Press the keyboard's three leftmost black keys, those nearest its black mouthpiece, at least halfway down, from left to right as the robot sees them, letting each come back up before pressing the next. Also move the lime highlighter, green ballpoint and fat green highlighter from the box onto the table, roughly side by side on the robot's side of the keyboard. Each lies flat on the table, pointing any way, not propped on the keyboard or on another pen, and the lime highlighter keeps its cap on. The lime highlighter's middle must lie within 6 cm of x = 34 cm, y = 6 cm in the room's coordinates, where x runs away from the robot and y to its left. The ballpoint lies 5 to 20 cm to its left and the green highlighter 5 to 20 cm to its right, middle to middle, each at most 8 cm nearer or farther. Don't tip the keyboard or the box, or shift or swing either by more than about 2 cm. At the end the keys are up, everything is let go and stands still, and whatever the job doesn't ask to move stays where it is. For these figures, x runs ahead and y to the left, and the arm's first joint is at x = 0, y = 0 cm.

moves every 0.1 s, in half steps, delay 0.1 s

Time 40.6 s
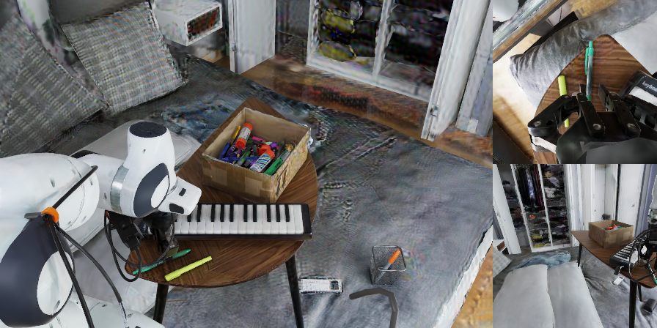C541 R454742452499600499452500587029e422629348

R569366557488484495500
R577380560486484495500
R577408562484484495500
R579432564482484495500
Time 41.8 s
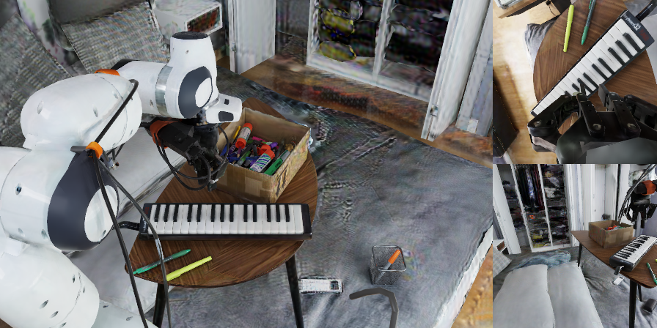C541 R481716478506599489431513571029e434623376

R597508576481482494500
R596508574481484494500
R597510576481484494500
R597510576481484492500
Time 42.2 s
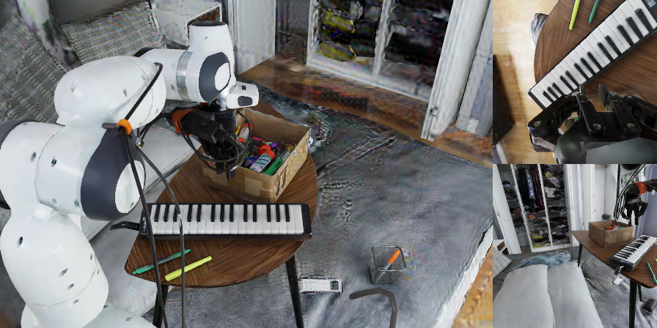C541 R491715488509598484424517563029e440625389

R597512576481484492500
R597512576481484492500
R592512573483484491500
R586512565483486491500
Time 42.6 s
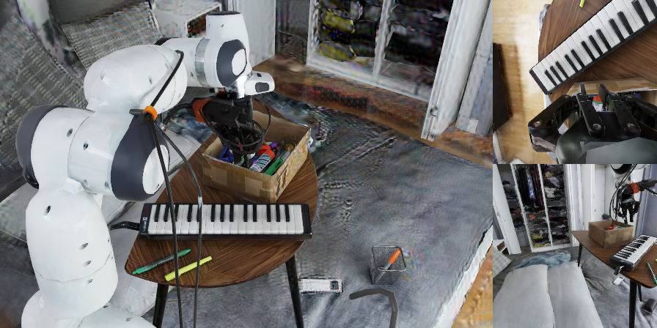C541 R501716497512597481419521555029e447628401

R577512556485488491500
R562512541487492493500
R555510534489494493500
R550510528489496493500
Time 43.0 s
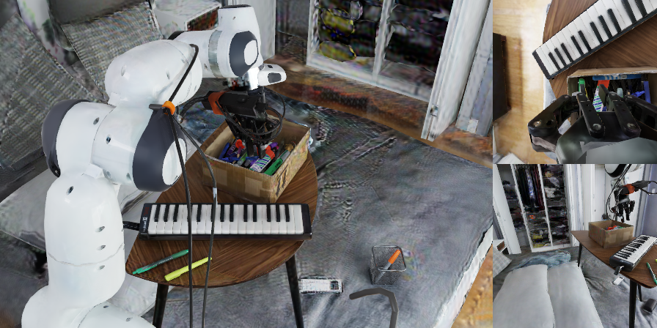C541 R507716504514597478416523550029e451632409

R548510524489496491500
R546510522489496491500
R544512520489498491500
R542512519491498493500
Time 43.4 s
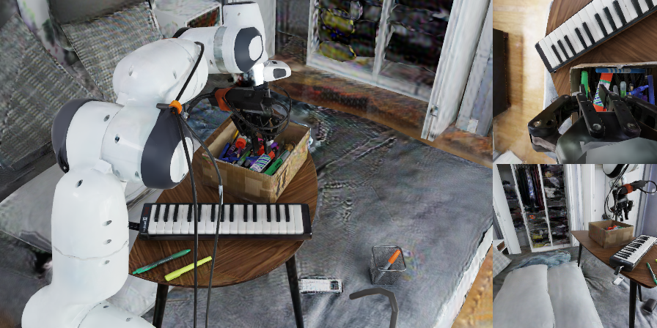C541 R511716507515596477415524547029e453634413

R542514519491498493500
R540514517491498493500
R535514511491498491500
R531514508491500491500
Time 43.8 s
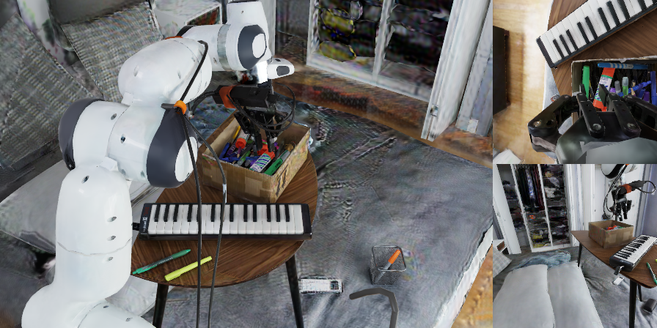C541 R513716509515596477414525546029e454636415

R528512504491500493500
R526512502491500493500
R524512502491502493500
R524512502493502493500
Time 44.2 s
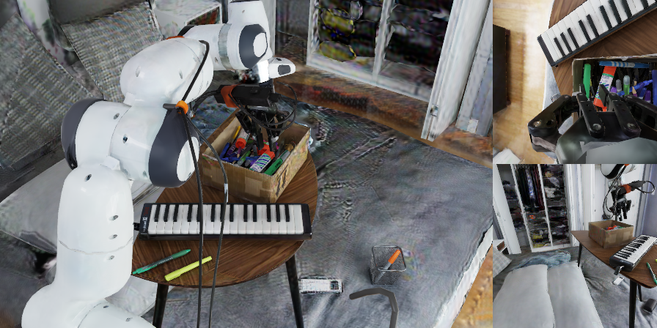C541 R514716509516596476414526545029e455637416

R520512502493502493500
R512510503496502494500
R504504504
hold
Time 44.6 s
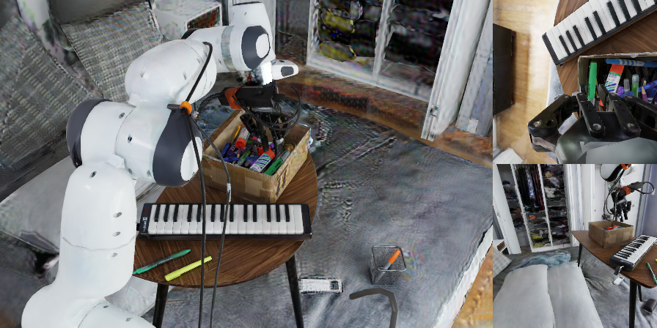C541 R516718509518595473415529544029e455638418

R496496500
R498496498
R498498496
R500500496
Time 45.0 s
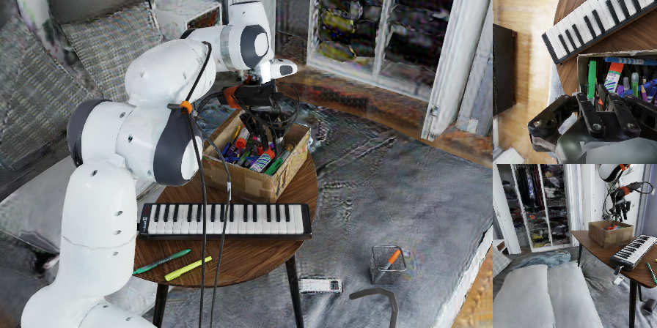C541 R516717510519594473415530545029e455639419

R500500496
R498500496
R498500496
R498500496
R498500496
R502526498
R506554500
R508568499
R510572503
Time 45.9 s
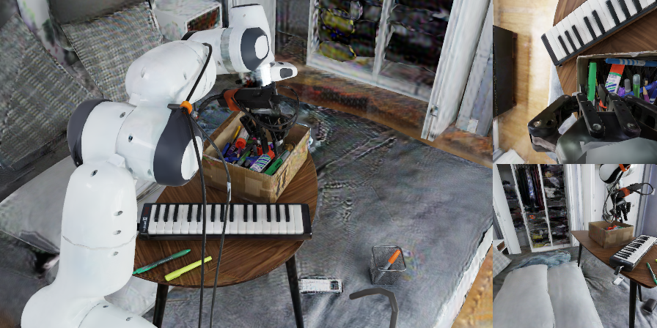C541 R516721509518594472416530545029e456639419

R510562505
R508552505
R508542503
R506536502
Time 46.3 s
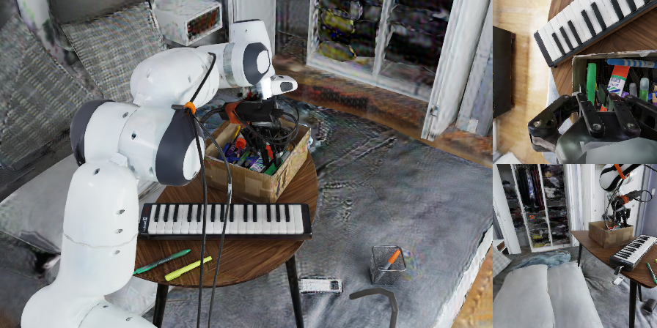C541 R516729508518594472416530545029e456640420

R506526503
R506518505
R506512505504500500471
R509510507504500500471
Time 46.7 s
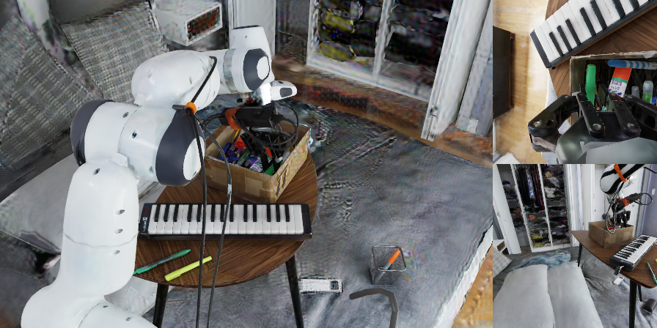C541 R516731508518594472416530545025e456640420

R509508507504500500474
R506508505504500500484
R504506504502500502486
R502506502502500502486
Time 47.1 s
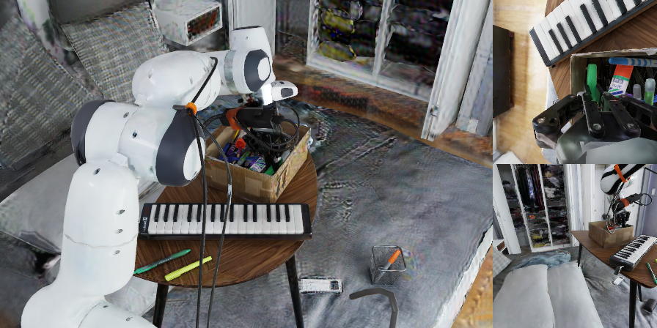C541 R517732508519594473416529545015e456640420

R500506502502500502486
R498504502
R496504500
R494504500
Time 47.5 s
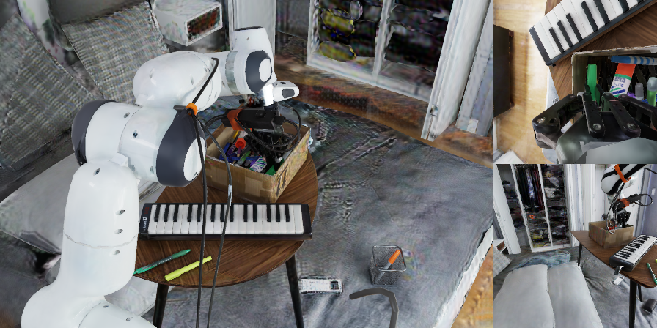C541 R518732509519595474416529545015e457640420

R494504500
R492480501
R490458501
R483418491
R478378482
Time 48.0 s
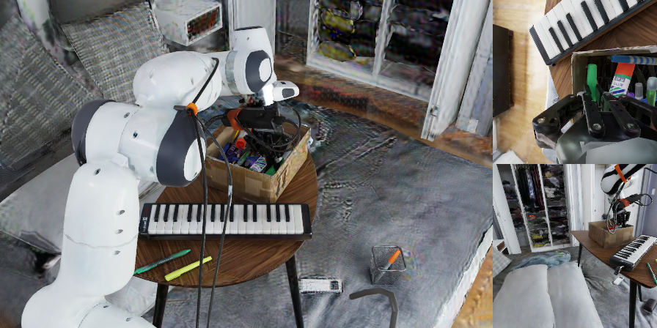C541 R518730509519595474416529545015e456639419

R480388480
R485416483
R487452489
R491476493496498504490
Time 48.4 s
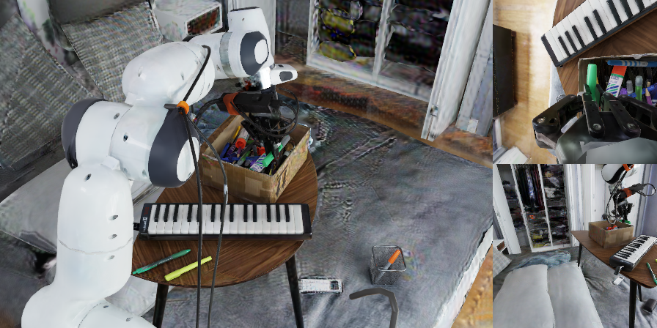C541 R516718507520595475417529547015e454636416

R492486495494498504490
R492486495494498504490
R494486498
R496486502
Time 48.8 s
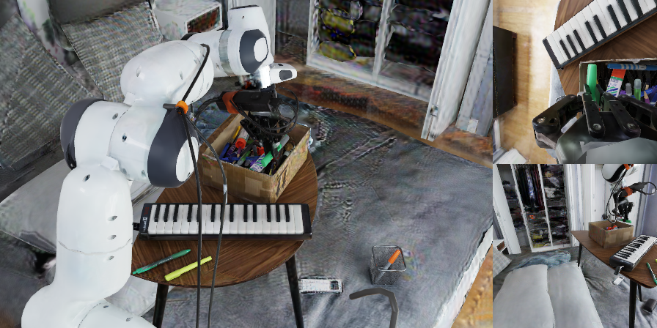C541 R515717506518595474416529545015e454636415

R498492504
R500498504
R502502504
R502504504
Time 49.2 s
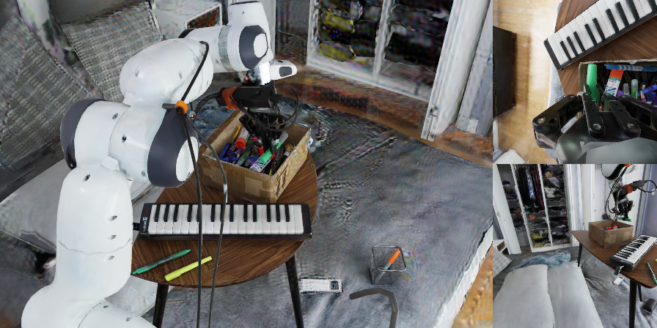C541 R515716506518595473415529545015e454636416

R504504502
hold
hold
hold
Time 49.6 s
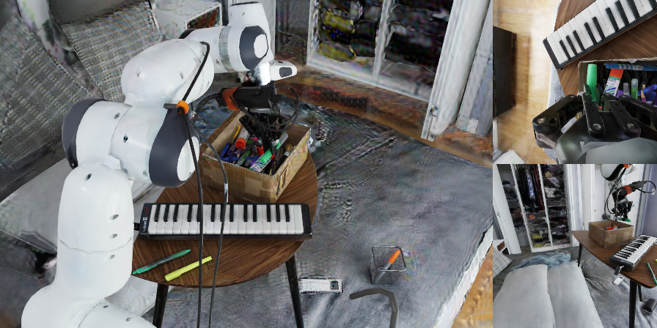C541 R515717507518595473415529545014e454637416

hold
hold
hold
hold
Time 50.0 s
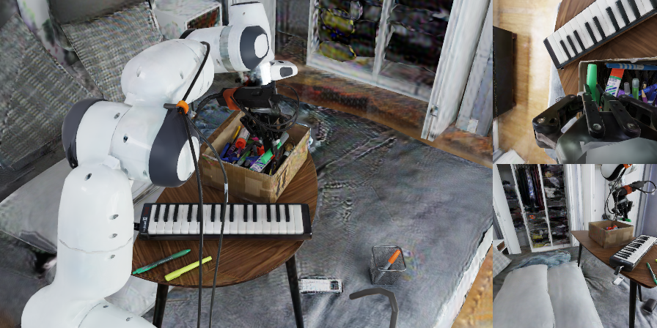C541 R515716507518595473416529545014e454636415

R488498473504506502490
R475498446506512503490
R466498423508518505490
R458498405512522505490
R454498399514522503490
R451500396516522503490
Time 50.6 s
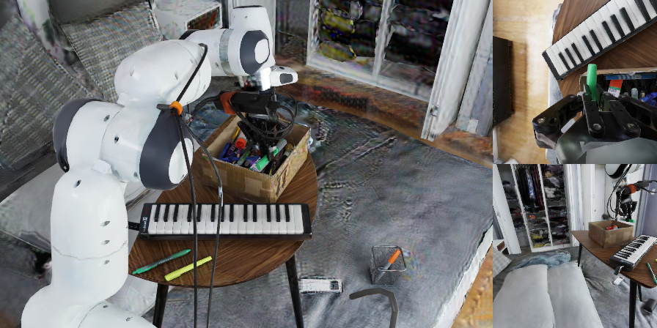C541 R512716497512596474418524552014e451632408

R451502394516524503490
R451504396516524503490
R451506396516524503490
R451508396516524503490
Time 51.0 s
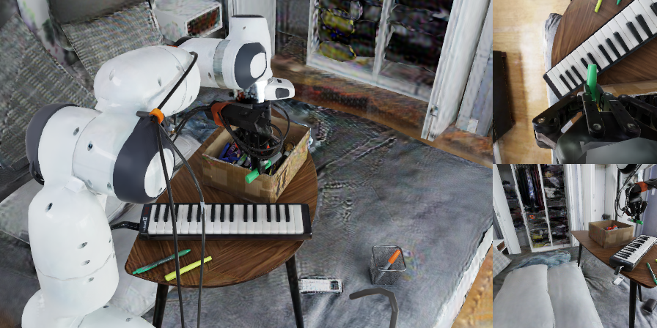C541 R506715484506597477423519561014e446627396

R451512398516526503490
R453514397516526501490
R454522401516526501490
R456528405516524501490
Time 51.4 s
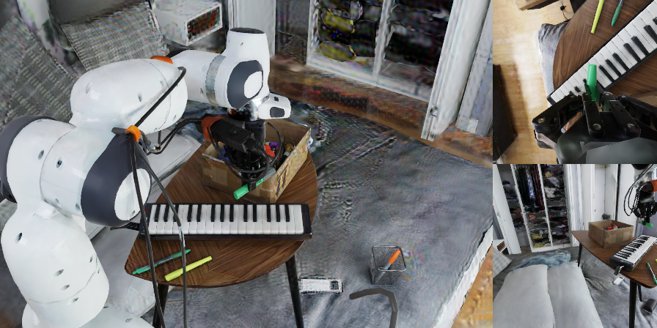C541 R500716471500598481429513570014e440624383

R456536407516524501490
R458542409514524501490
R459546411514524499490
R461548413514524499490
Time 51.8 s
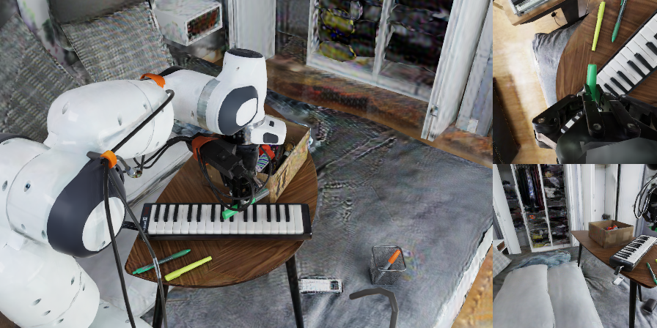C541 R495721459495599486436508576014e434623371

R461550415516524499490
R463552417516524499490
R468560424514522499490
R471570434514520497490
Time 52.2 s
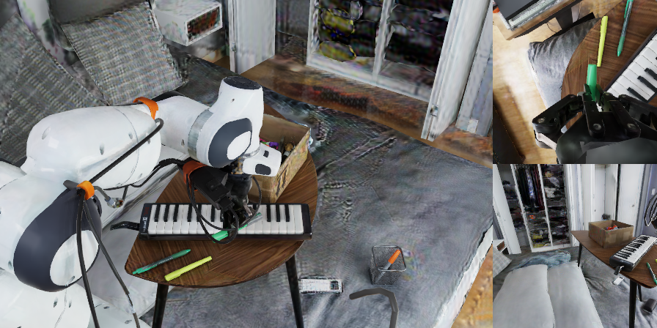C541 R490728448492599490443503582014e430624362

R478582456510516497490
R486590471508512495490
R493582483506510496490
R497570488503508494490
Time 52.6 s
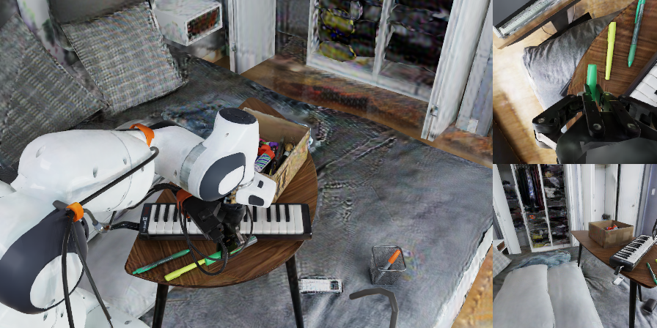C541 R487739443491599494446500584014e427625358

R501554492504508496490
R501544492502508496490
R503534494502506496490
R503528494502506496490
